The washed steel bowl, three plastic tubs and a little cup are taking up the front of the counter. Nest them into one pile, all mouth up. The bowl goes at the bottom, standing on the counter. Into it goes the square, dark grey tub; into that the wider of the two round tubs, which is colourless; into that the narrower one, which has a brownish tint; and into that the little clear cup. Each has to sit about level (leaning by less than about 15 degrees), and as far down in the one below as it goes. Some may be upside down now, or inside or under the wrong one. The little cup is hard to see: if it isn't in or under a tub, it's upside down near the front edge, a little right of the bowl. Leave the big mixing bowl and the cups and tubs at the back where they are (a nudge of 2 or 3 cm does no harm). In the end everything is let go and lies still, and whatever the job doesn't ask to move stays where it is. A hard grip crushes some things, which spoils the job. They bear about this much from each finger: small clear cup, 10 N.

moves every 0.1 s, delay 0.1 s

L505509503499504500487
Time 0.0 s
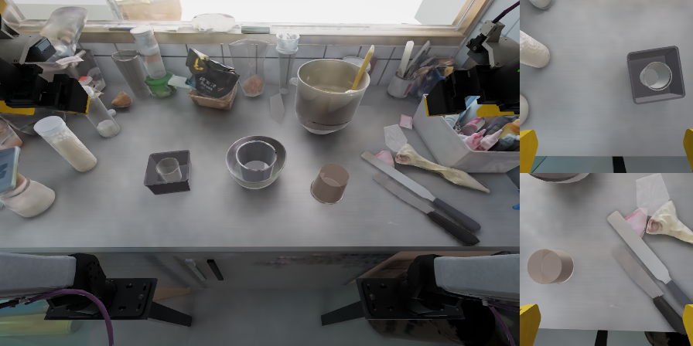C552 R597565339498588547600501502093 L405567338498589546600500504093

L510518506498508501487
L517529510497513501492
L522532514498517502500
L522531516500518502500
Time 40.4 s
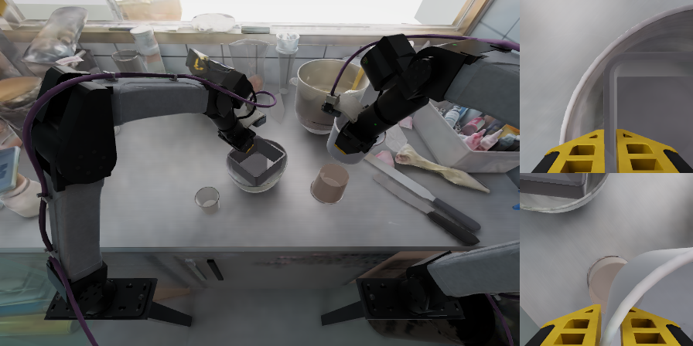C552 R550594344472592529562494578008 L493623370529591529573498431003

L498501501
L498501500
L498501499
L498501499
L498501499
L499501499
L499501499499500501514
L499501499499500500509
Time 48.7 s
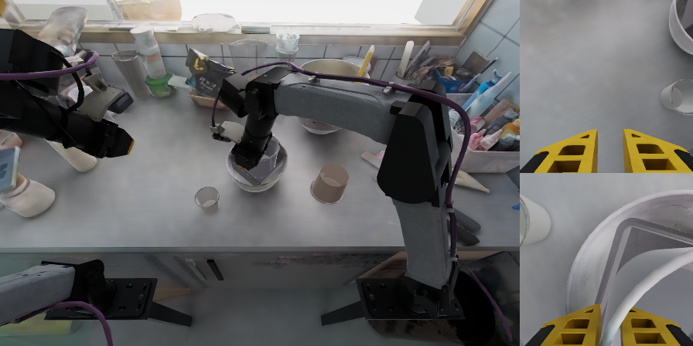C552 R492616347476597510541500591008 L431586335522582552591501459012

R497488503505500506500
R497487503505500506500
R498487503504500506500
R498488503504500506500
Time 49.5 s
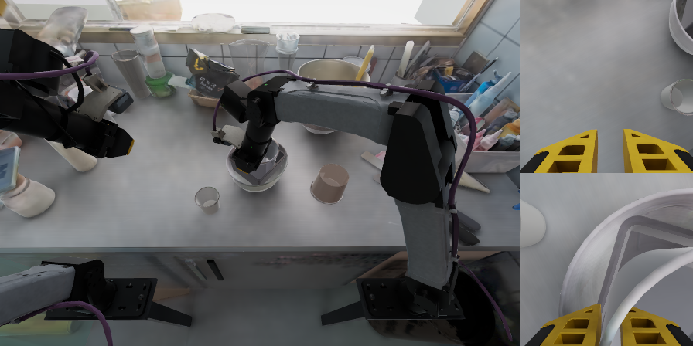C552 R492619347475596512541500591008 L431586335522582552591501459012

R498488502503500505500
R498488502503500504500
R498488502503500504500
R498488502502500503500
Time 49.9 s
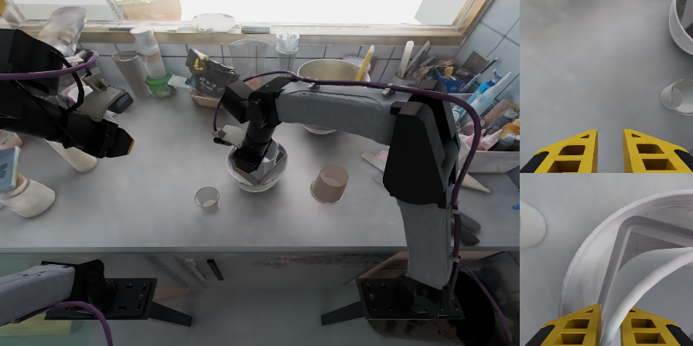C552 R492619347474596513541499591008 L431586335522582552591501459012

R499489502502500503500
R499490502
R499494501
hold
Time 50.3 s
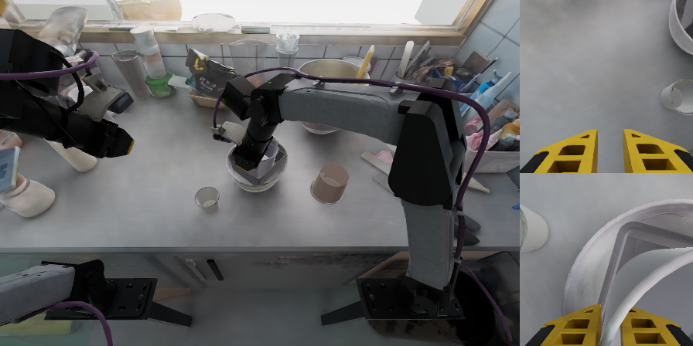C552 R492616347471595515541498591008 L431586335522582552591501459012

hold
hold
R500501500500500500518
R500501500500500500518
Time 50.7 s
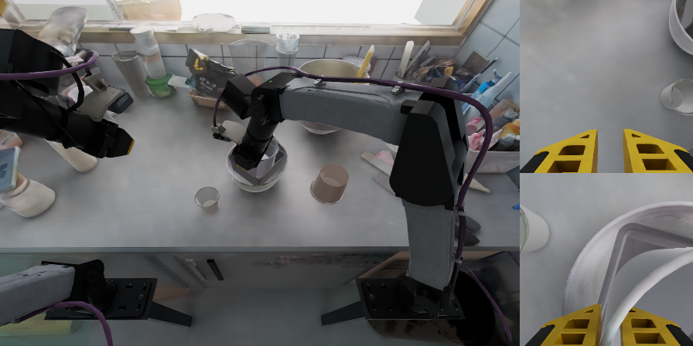C552 R491615347471595515541498591010 L431586335522582552591501459012

R500501500500500500512
hold
hold
hold
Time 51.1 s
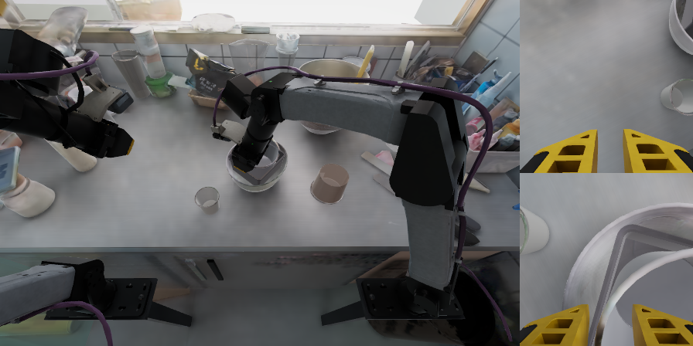C552 R491616348471594515541498591024 L431586335522582552591501459012

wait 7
R500490500
R500481500
R500468500
R500458500
R514461498499504499540
R530472495497508497540
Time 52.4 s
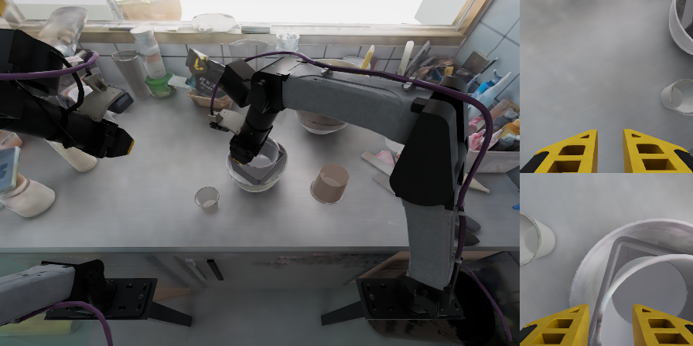C552 R490606349468593517541497591033 L431586335522582552591501459012

R545488492496513496540
R553495494496516497529
R553502496497517497520
R548505500499518499507
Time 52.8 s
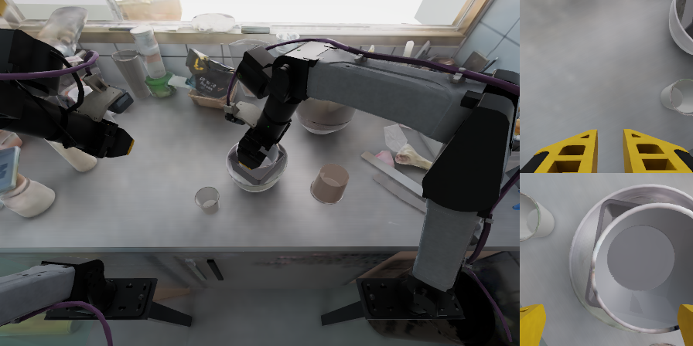C552 R502602346472594517550500587088 L431586335522582552591501459012

R543507503501518500500
R542508504501518500500
R541507506502518501500
R541508507503518501500
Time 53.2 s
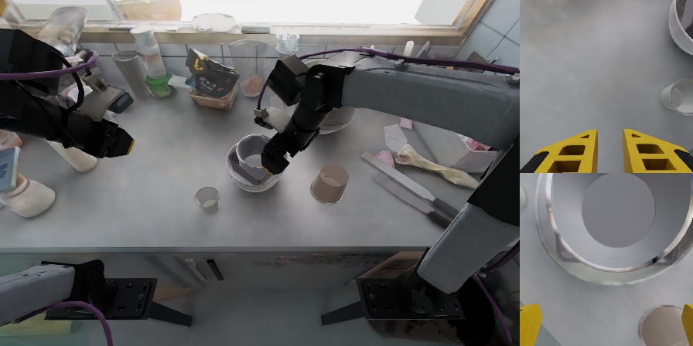C552 R518604344476595519563501578092 L431586335522582552591501459012

R541509506502517501500
R541510506502517501500
R541511506502517500500
R541512505502517500500
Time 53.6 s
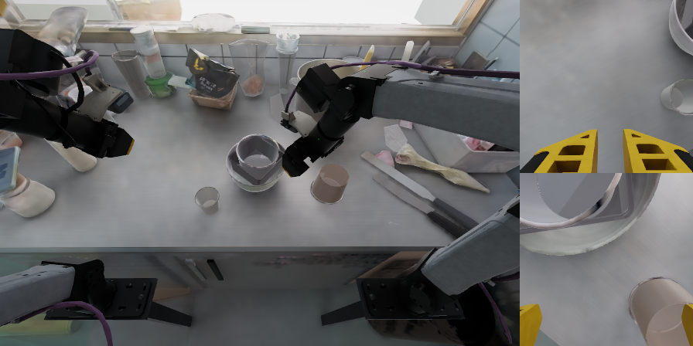C552 R532608343479595523575501566092 L431586335522582552591501459012

R541513505502517500500
R539514505502517500500
R536513505502515500500
R527510505502512500500
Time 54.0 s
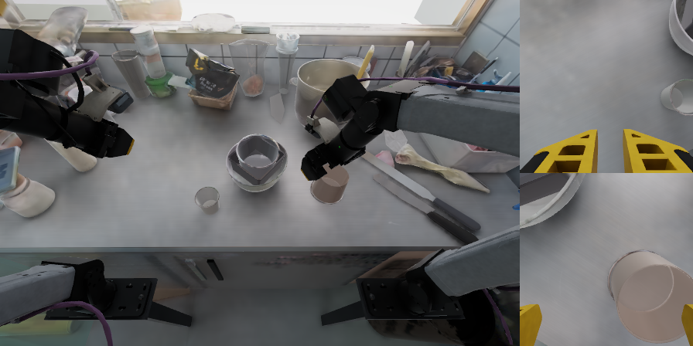C552 R547613343483595526586501551092 L431586335522582552591501459012

R522509506502510500500
R518508506502509499500
R517509505502508499500
R515508504501508499500
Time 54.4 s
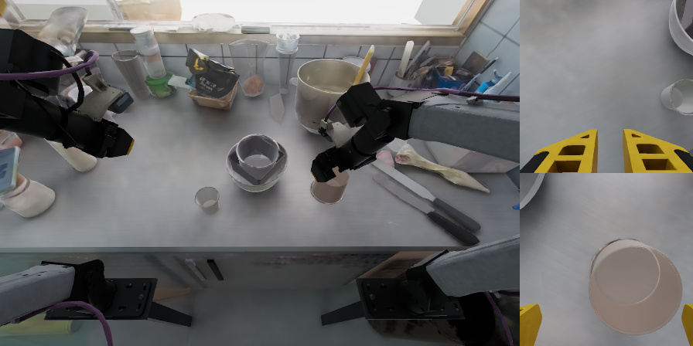C552 R552616343484595528589501545092 L431586335522582552591501459012

R513506504501507499500
R512504504501506499500
R512505504501506499500
R512505503501506499500
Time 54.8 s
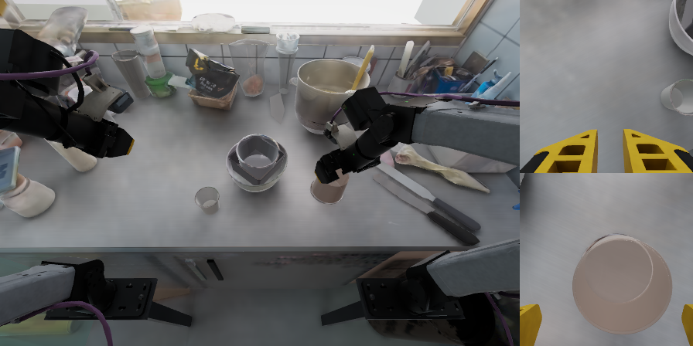C552 R555617343486595529591501541092 L431586335522582552591501459012

R512505503501506499500
R509504503501504499500
R507502503501503499500
R504501503501503499500
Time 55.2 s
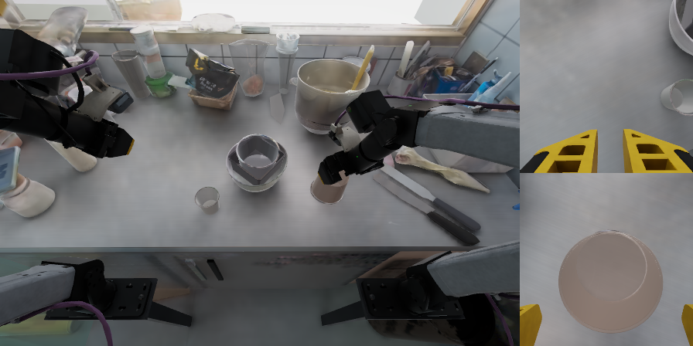C552 R558619343486594530593502538092 L431586335522582552591501459012

R504501503
R504501503
R504501502
R504501502
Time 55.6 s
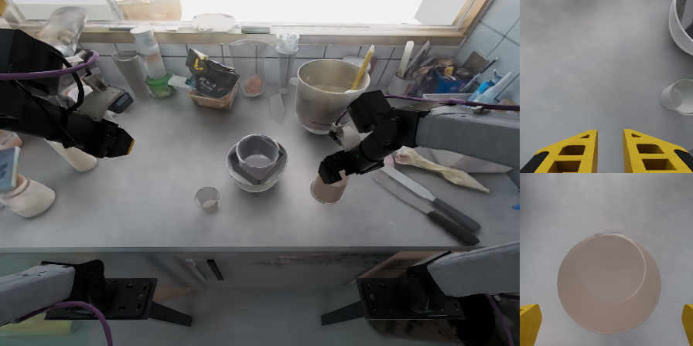C552 R558619343486594531593501537092 L431586335522582552591501459012

R503502501
R502501501
hold
hold
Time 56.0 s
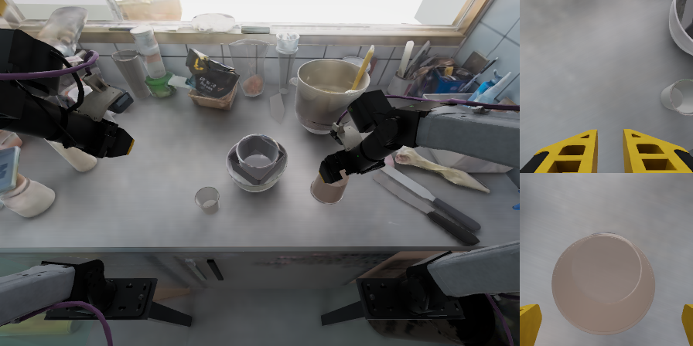C552 R559619344488594531593500536092 L431586335522582552591501459012

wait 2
R495502505
R490502510
R491503510
R492502510
R492498508
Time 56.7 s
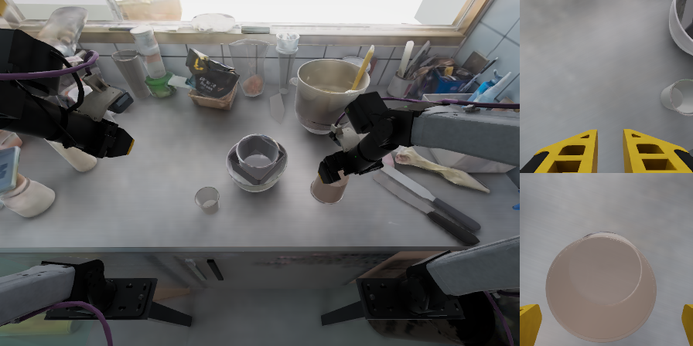C552 R559621344489595529594500534092 L431586335522582552591501459012

R493497508
R493499507
R493501506
R493502505
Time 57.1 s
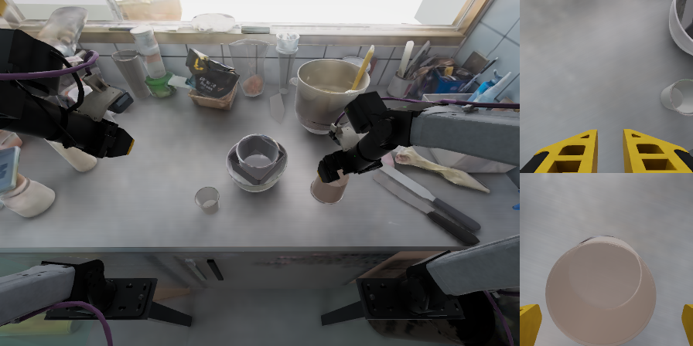C552 R559621345489594531594500534092 L431586335522582552591501459012

R494504504
R494511503
R495517502
R495520500
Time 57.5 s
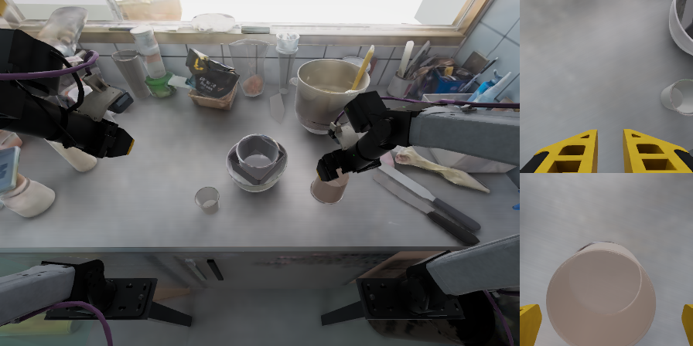C552 R558621346488594532594500534092 L431586335522582552591501459012

R496520499498498499500
R495517500
R497520497497498499500
R498523495496498498500
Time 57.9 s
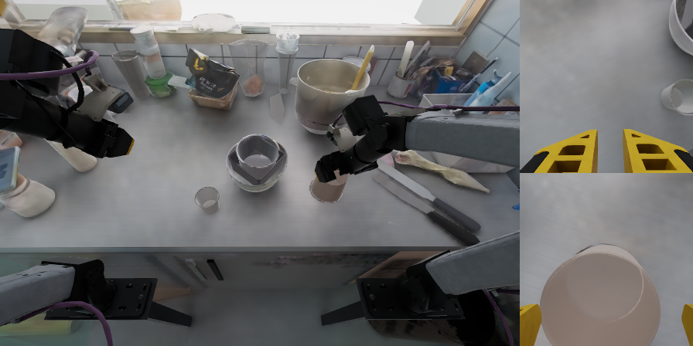C552 R558623348487593535594501534092 L431586335522582552591501459012

R499526493495498497500
R500529490493498497500
R501529488492498496500
R502529486491498496500
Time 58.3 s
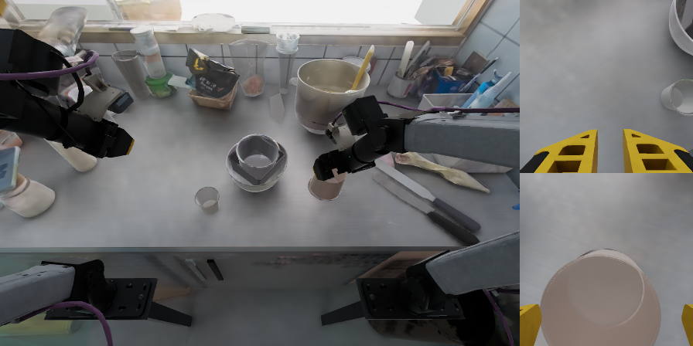C552 R557623350485591538594501534092 L431586335522582552591501459012

R503528485491498495500
R503528484490498495500
R504528483490498495500
R504529482490498494500
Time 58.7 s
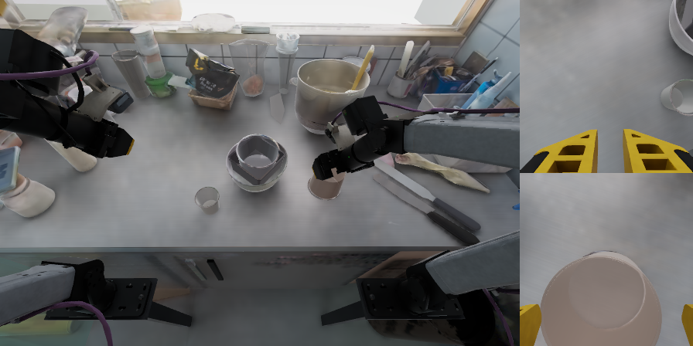C552 R556623351484591540594502534092 L431586335522582552591501459012

R504529482490498494500
R504528482489498494500
R505529482489498494500
R505529481489498494500
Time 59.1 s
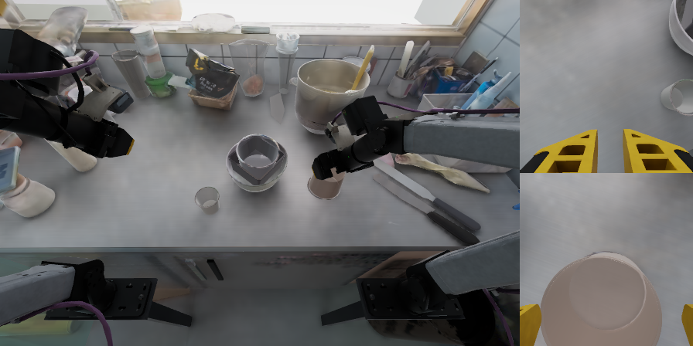C552 R556623351484590540594502534092 L431586335522582552591501459012

R505529481489498494500
R505529481489498494500
R505529481489498494500
R505528481489498494500
R500500500500500500500
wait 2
R498502498
R498498498
R499494499
R499493498498500498500
R498492498497500497500
R495493497498500497500
R491495497
R492496498
R495496499
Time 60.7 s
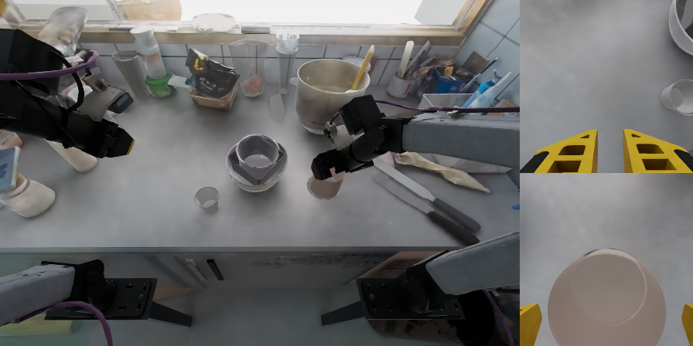C552 R555622350486591539594500533092 L431586335522582552591501459012

R498496500
R498496500
R497496500
R497496500
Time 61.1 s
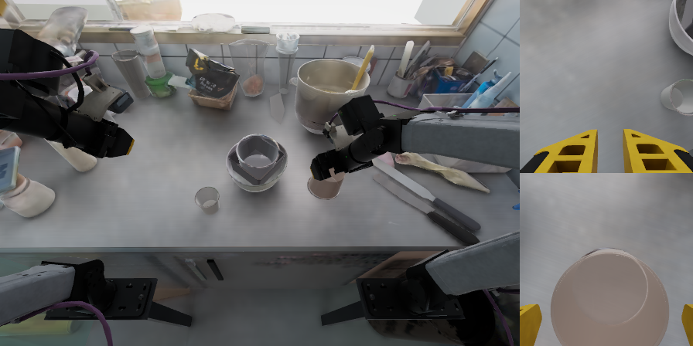C552 R555622350486591539594500533092 L431586335522582552591501459012

R497496501
R497496502
R499498501
hold
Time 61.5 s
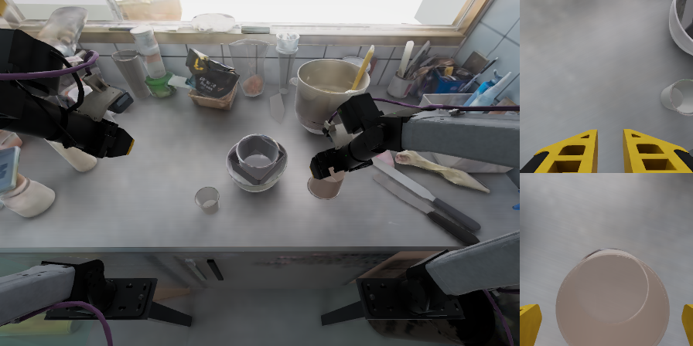C552 R554621350486591539594500533092 L431586335522582552591501459012

R500502500
hold
hold
R500507501
R500512501
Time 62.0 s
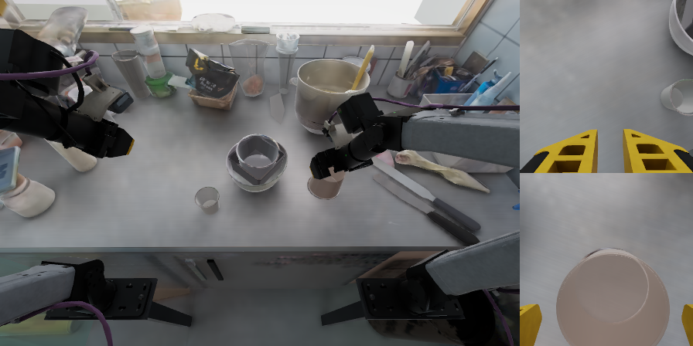C552 R554621350486591539594500533092 L431586335522582552591501459012

R500516501
R500518502
R501519500
R501516499
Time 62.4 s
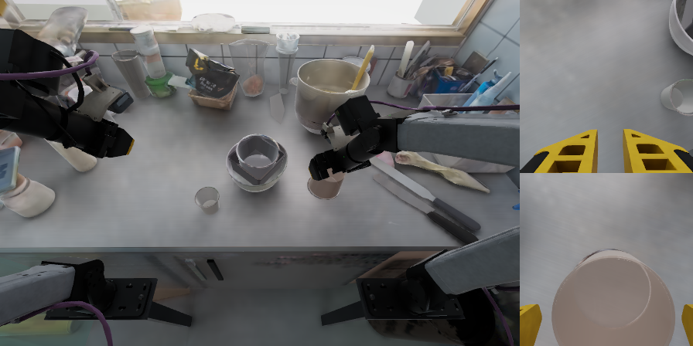C552 R554625350487592538594500533092 L431586335522582552591501459012

R501514499
R501514500
R501516499
R502518498
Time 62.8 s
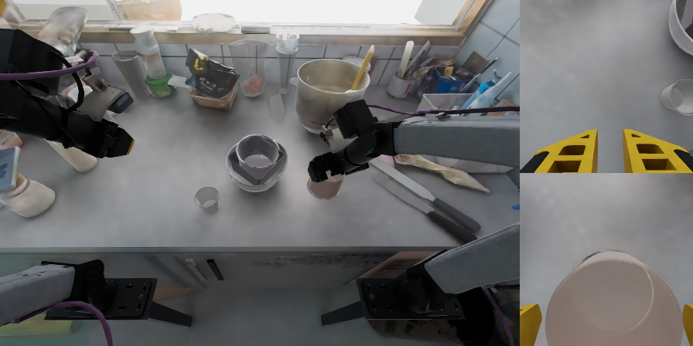C552 R554626351487591539594500533092 L431586335522582552591501459012

R502514498
R502511499
R501508499
R502508498
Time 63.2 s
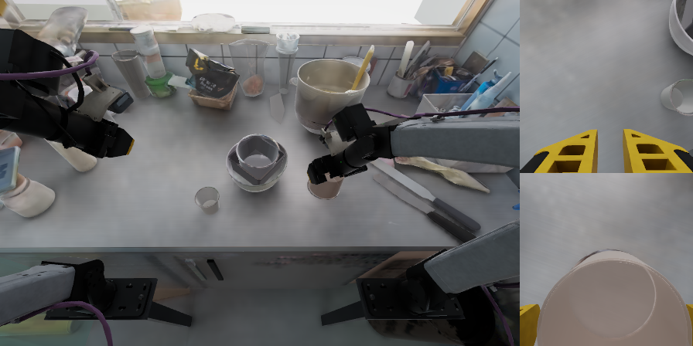C552 R554628351487591539594500533092 L431586335522582552591501459012

R502508497
R502508497
R502507498
R501504500
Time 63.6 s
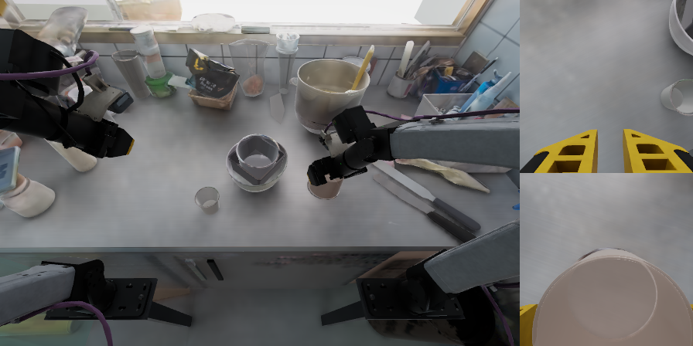C552 R554630350487591538594500533092 L431586335522582552591501459012

hold
hold
hold
hold
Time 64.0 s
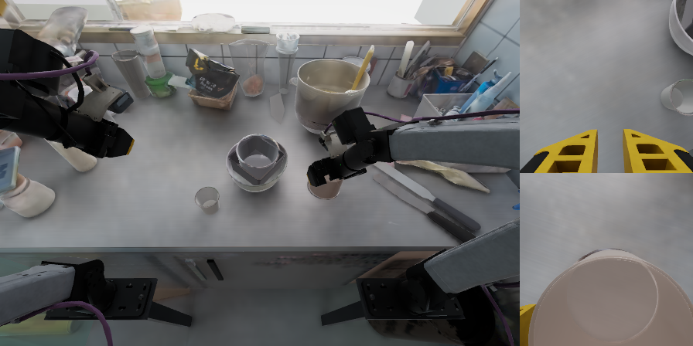C552 R554630350486591539594500533092 L431586335522582552591501459012

hold
R500500499499500500495
R500500499499500500495
R500500499499500500491
R500500499499500500491
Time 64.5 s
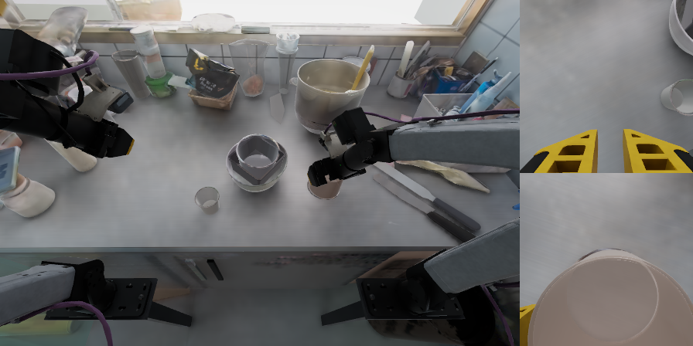C552 R554630350486591539594500533087 L431586335522582552591501459012

R500500499499500500491
R500500499499500500495
R500500499499500500495
R499490499499500503495
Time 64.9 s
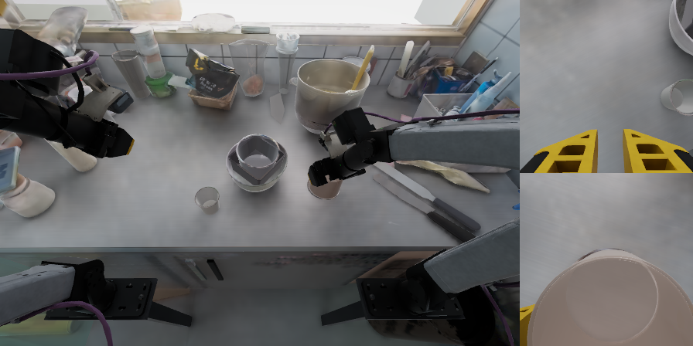C552 R554630350486591539594500533085 L431586335522582552591501459012

R498481499498501506506
R496470498497502513500 L504499501499499496532
R494459499497503520500 L509498501498499493532
R489449500498504526500 L519496502496497486518
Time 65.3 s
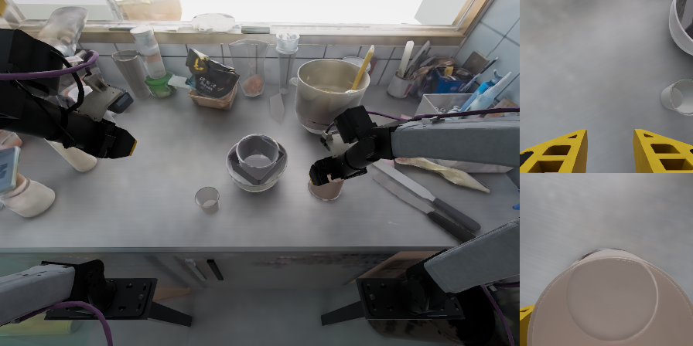C552 R555629349484592535595504532085 L431586335522582552592500460034

R484444500499504529500 L528493503494497479500
R479445498498504531500 L535490504493496474500
R477447495497504531500 L540486505494497472500
R475448494497504532500 L542483505495497470500
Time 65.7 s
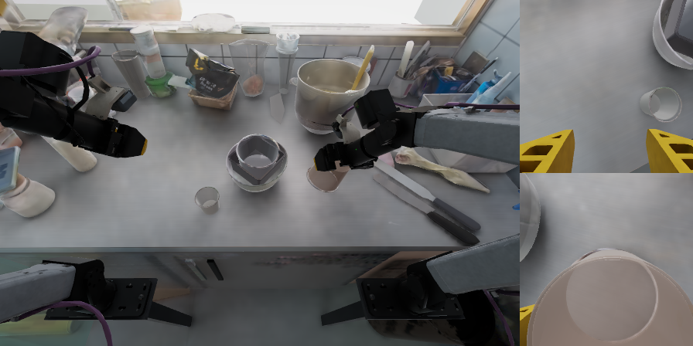C552 R553618350465587534593527526085 L436587335532582547592484465043

R473446494498503532500 L542481505495496470500
R470445494498503533500 L542482505494496469500
R469444494499504533500 L542485505493496469500
R467444495499504533500 L541489504492497469500
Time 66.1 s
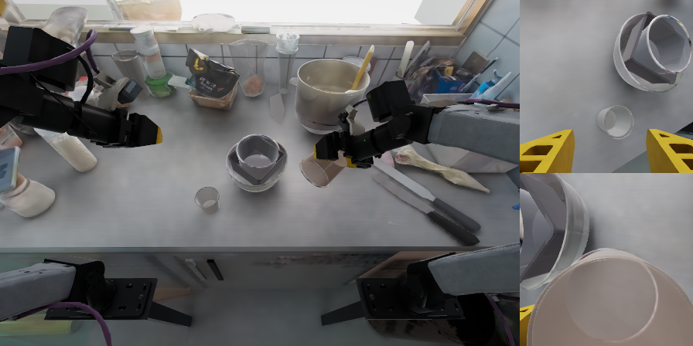C552 R547610348446578532584551518085 L447583337550573546587459471043

R466444496500504533500 L541489504491497470500
R464448495501504533500 L541487504492497470500
R464453493500504533500 L541485505493497469500
R461456490500503533500 L540484505493497469500
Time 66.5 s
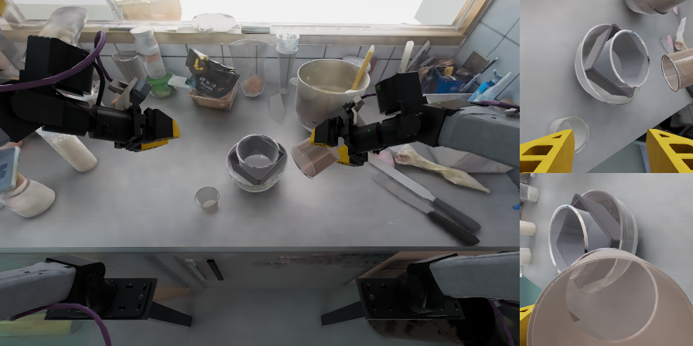C552 R539599347430563534569572509085 L458582338565563543575437480043

R460455492500503534500 L539481505494497469500
R460455493502503533500 L539477505495497469500
R461454494503503533500 L539475505496496469500
R463454494504503532500 L538474505497496469500
